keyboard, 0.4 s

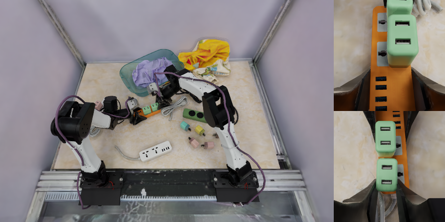R -76 794 483, -75 59 -29, -38 -3 92, 26. L -160 839 458, 86 33 38, 41 0 -91, 50. Camera 857, -3 87 49, 100 3 0

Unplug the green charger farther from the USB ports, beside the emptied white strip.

R> a3 r48 w6 k2 e1 j4 x26 L> a1 r1 w1 x41
